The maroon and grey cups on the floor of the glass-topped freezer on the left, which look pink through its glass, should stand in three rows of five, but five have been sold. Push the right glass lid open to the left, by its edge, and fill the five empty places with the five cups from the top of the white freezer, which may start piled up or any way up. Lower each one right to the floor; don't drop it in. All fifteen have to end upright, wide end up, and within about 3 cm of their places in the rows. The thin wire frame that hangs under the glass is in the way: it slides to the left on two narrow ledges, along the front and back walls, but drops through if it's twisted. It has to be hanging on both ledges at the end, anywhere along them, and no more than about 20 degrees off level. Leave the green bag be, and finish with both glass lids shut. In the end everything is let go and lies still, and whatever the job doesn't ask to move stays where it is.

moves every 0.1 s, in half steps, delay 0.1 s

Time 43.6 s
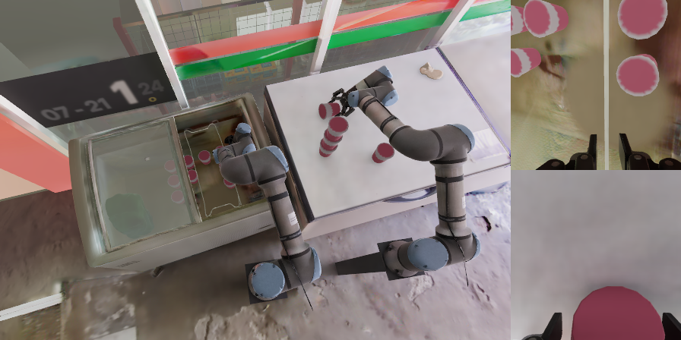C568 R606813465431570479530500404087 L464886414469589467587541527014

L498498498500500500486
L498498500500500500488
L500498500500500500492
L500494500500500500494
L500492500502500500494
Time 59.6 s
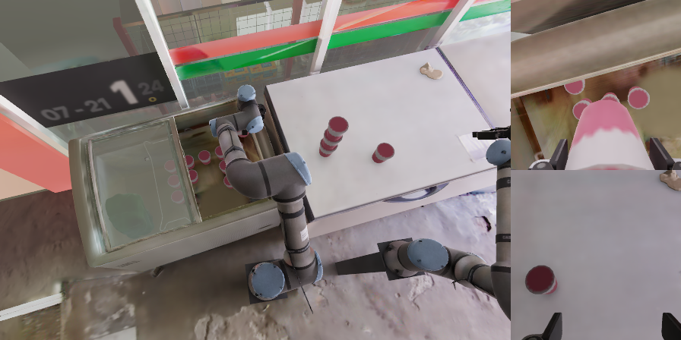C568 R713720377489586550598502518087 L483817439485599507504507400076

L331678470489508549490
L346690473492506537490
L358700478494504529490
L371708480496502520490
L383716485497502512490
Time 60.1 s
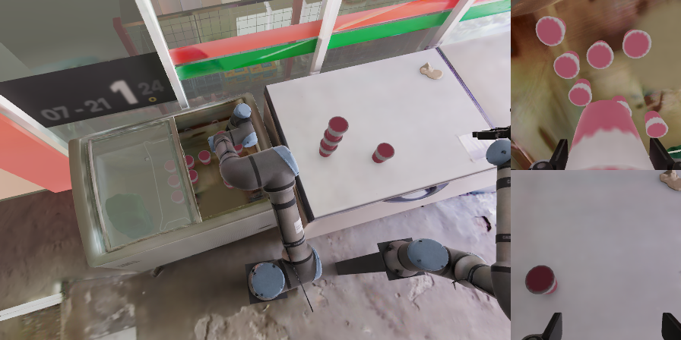C568 R713720377489586550598502518087 L461842435465594503499503400076

L390718491500502508490
L393722491
L395724492
L397726492
L397726492
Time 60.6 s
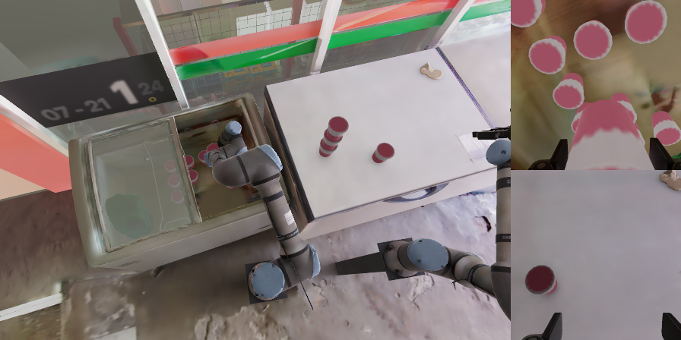C568 R713720377489586550598502518087 L443879433461592503498502400076

L399726493
L408720492
L416714492
L434700494
L450686495
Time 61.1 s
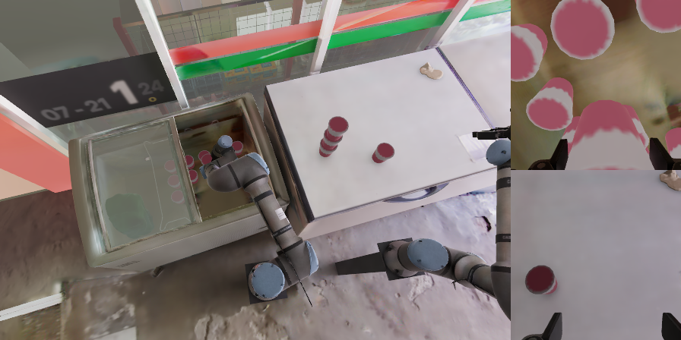C568 R713720377489586550598502518087 L430912432461592503498502400076

L466672497
L478660499
L488632499
L492604500
L496568499
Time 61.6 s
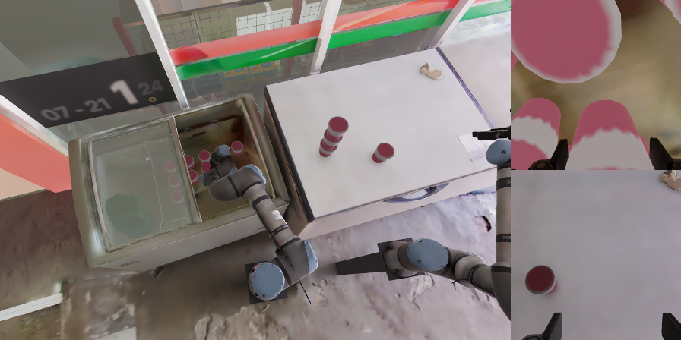C568 R713720377489586550598502518087 L426935432461592503498503400076

L496540499
L498520502
L498508502
L498502502
hold
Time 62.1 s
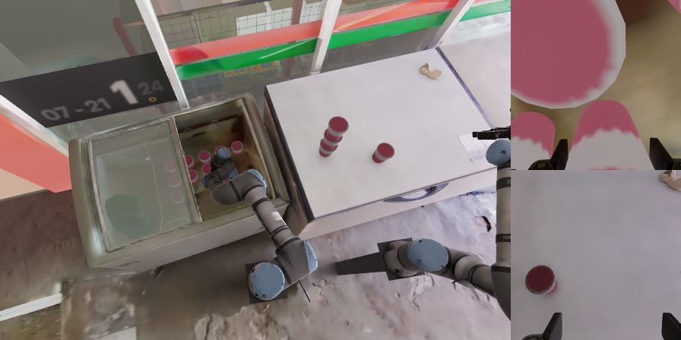C568 R713720377489586550598502518087 L426942432461592503498503400076

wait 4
L500500502500500502490
L500502502
L500504502
L500506500
L504510499498500502490
L504512499
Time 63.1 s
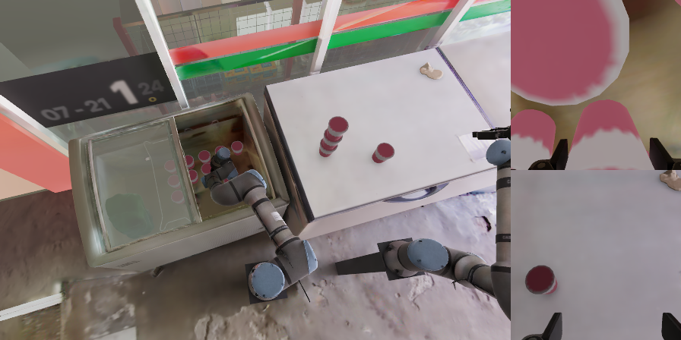C568 R713720377489586550598502518087 L425942432460592503498503400076

L504512499499500504490
L504512499
L502512498
L502510500
L502510500
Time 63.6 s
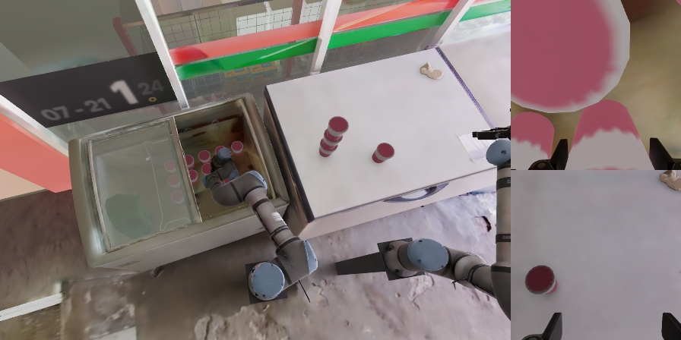C568 R713720377489586550598502518087 L425943432459591503498502400076

L502510500
L504510499
L504510499
L504510499
L504510499
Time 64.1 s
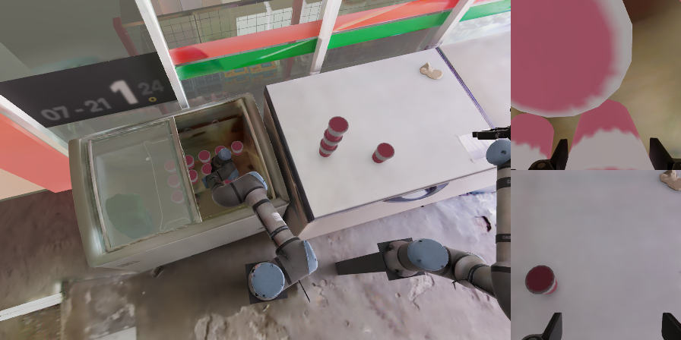C568 R713720377489586550598502518087 L425944432458591503498502400076

L504512499
L502512498
L502512498
L502512498
L502510498
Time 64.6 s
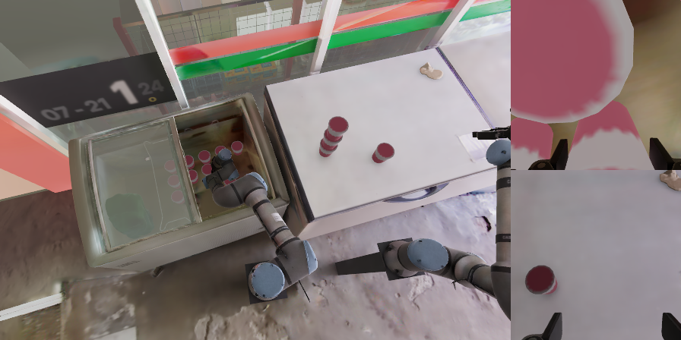C568 R713720377489586550598502518087 L425945432458591503498502400076

L502510498
L502510498
L502512498
L502512498
L502512498
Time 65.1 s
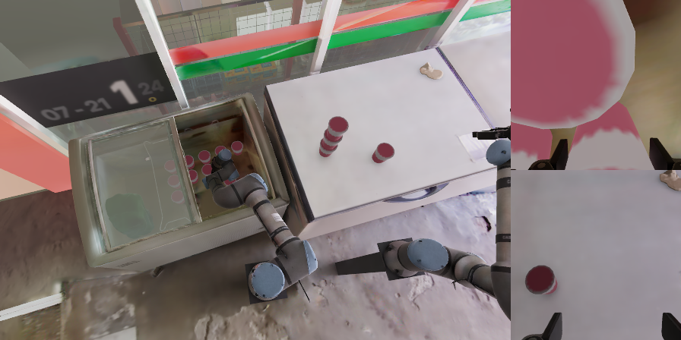C568 R713720377489586550598502518087 L425946432458591503498502400076

L504512499
L500500500
L500500500
L500498498
L502496498
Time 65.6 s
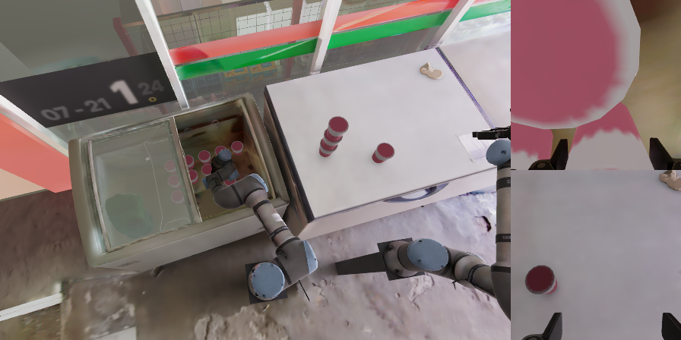C568 R713720377489586550598502518087 L425946432458591503498503400076

L500496498
L500496500500500500514
L500498500500500500512
L500498502502500500512
L500498502502500500512
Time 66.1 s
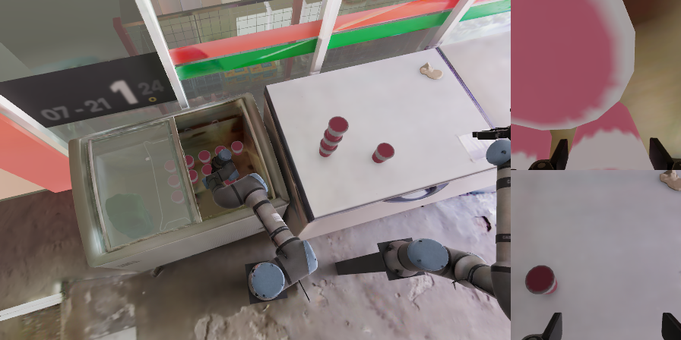C568 R713720377489586550598502518087 L425946432458591503498502400076

L500498502500500500512
hold
hold
hold
hold
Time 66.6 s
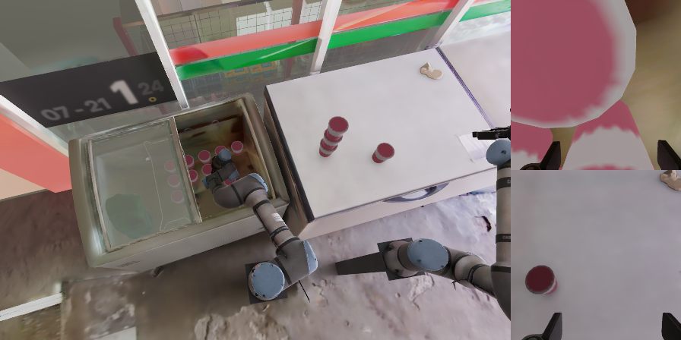C568 R713720377489586550598502518087 L425946432458591503498502400087

hold
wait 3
L515484497
L529464496
L546434494
L557408494
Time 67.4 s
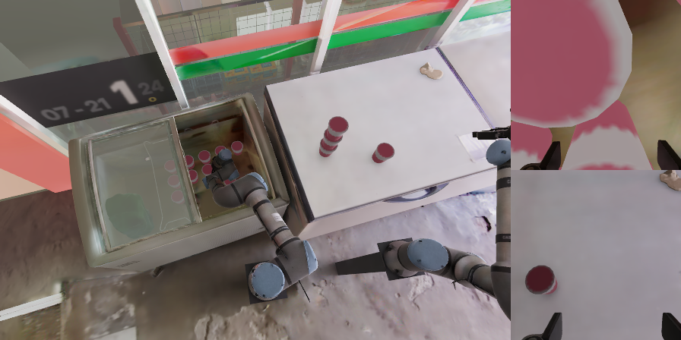C568 R713720377489586550598502518087 L427944431458591502498502400087

L564374479
L567346465
L572316452
L574296442
L577282437
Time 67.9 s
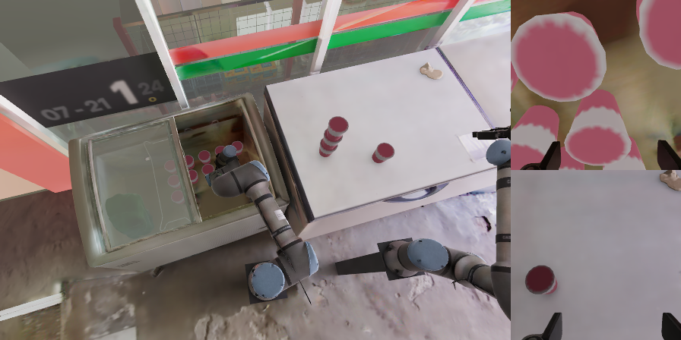C568 R713720377489586550598502518087 L437923427458591502498502400087

L580274433
L581272429
L583270430
L583270428
L583270430
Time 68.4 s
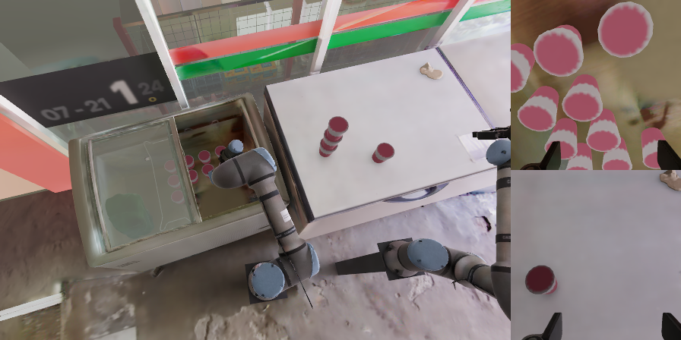C568 R713720377489586550598502518087 L448889418458591503498502400087

L585272430502502500500
L587272431
L594276432500508500500
L602278436500512500500
L611282440500520500500
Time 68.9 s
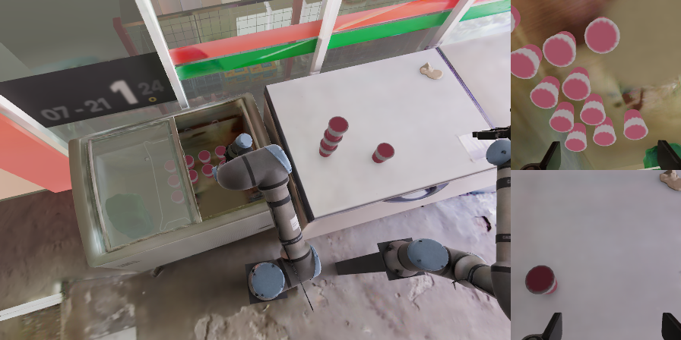C568 R713720377489586550598502518087 L461855408458591504497502400087

L620286444498524500500
L629292450498532498500
L639296454498536498500
L650302459498544498500
L657306462499548496500
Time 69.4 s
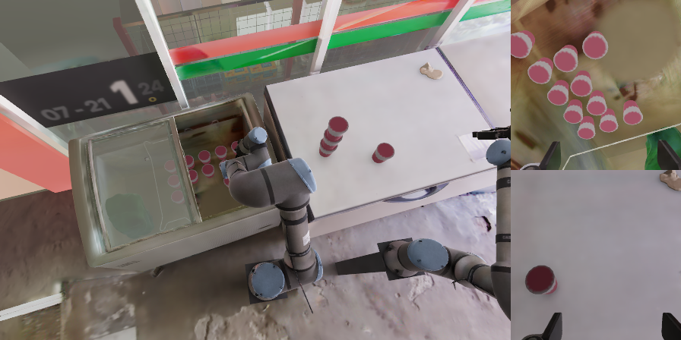C568 R713720377489586550598502518087 L480823401460591509482502402087

L666314468497554495500
L674320472497560495500
L681328478497566495500
L688334481497572495500
L694340484497576495500
